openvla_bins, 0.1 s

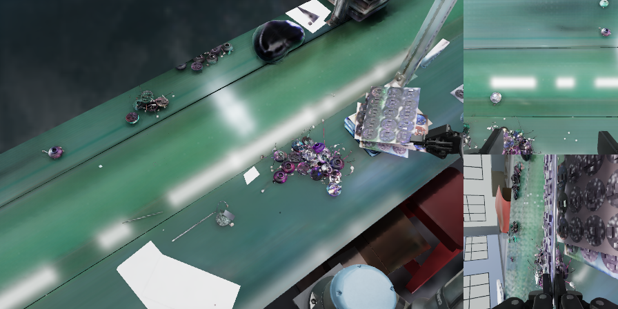R 521 -41 1068, -88 -10 46, 33 57 75, 6. L -522 244 529, -28 8 96, 83 -48 29, 88. Camera 1023, 0 -51 -86

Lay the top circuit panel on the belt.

116 122 124 127 134 123 0 128 128 128 128 128 128 255
